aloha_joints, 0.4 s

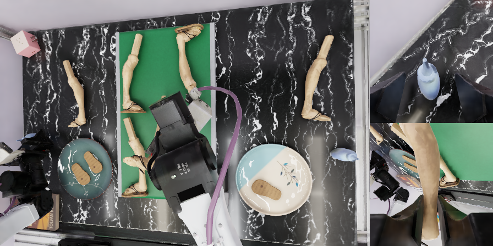R joints 23 128 128 -76 -27 61, 384 -23 194, 4 51 -86, -54 -71 -45, 20. L joints 17 111 30 64 -18 -4, 395 486 42, 78 57 -26, 59 -81 -2, 75. Camera 453 -198 705, -1 20 -98, -1 -98 -20
[0.305, 1.939, 0.532, 1.122, -0.307, -0.076, 0.86, 0.408, 2.229, 2.242, -1.318, -0.469, 1.063, 0.23]

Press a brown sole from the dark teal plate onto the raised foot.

[0.262, 1.733, 0.429, 0.954, -0.341, -0.110, 0.87, 0.408, 2.229, 2.242, -1.318, -0.469, 1.063, 0.00]
